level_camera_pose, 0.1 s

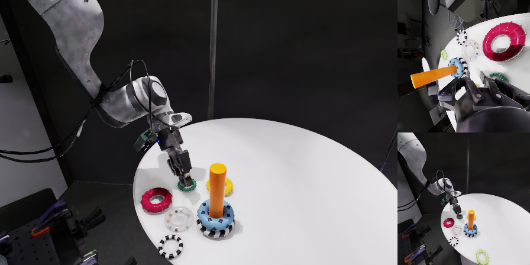R -39 438 487, 37 74 -56, -40 67 62, 36. Camera 503, 0 48 88, 100 0 0
R490609372537574444460567562036

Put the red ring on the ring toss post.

R477607375537573443459568561036
